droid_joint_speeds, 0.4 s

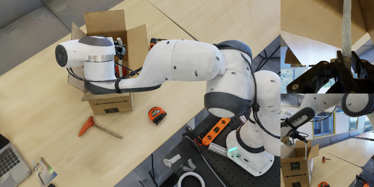R joints 47 30 -15 -79 -38 87 123, 613 208 389, 16 -74 -65, 99 13 9, 17. Camera 58 554 1228, 35 -28 -89, -64 -77 -1

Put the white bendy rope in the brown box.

[-0.01, 0.03, 0.00, -0.08, 0.02, 0.10, 0.07, 1.00]
